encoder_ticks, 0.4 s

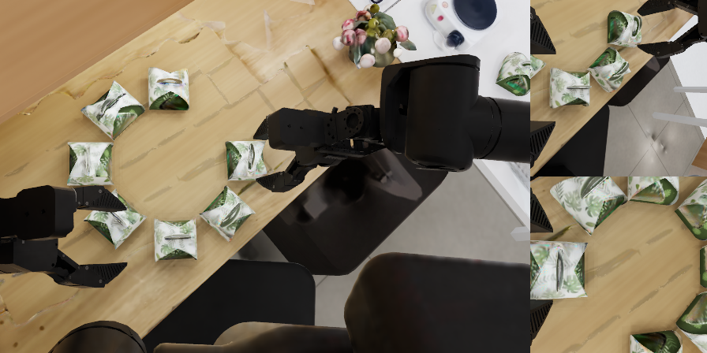R joints -84 -37 94 -125 -66 62 15, 309 18 61, -5 35 -93, 99 13 -1, 70. L joints 68 36 60 -154 19 18 -80, 151 237 158, 9 -67 -74, -99 -13 0, 70. Camera 112 215 841, 20 -25 -95, 6 -96 27
1095,1630,3121,623,1292,2758,2220,70,2823,2453,2727,301,2268,2255,1139,70

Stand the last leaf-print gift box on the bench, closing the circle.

1021,1561,3083,565,1251,2783,2275,70,2823,2453,2727,301,2268,2255,1139,70
